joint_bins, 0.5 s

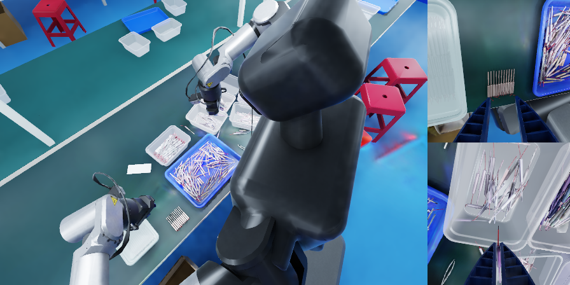R joints -77 -72 91 -102 95 -69 123, 326 -313 116, -7 -14 -99, 29 -95 12, 5. L joints -54 75 -59 -103 -83 -68 -114, 335 213 151, -6 -32 -94, -20 -92 33, 29. Camera 62 257 917, 22 -45 -86, -90 -44 0

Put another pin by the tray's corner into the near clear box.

142 86 135 96 139 147 107 0 128 128 128 128 128 128 128 75
